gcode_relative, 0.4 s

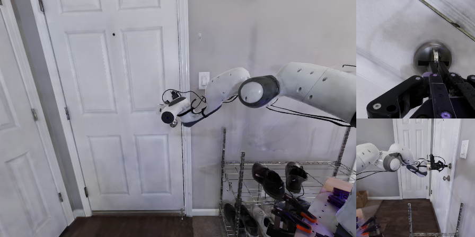R 951 45 314, 81 -59 0, -32 -44 -84, 6. Camera 55 616 499, 79 -55 -26, -58 -81 -4

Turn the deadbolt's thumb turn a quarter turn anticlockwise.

G91 G1 X-0.5 Y0.3 Z0.3 A-0.2 B0.1 C-0.3 S27.8
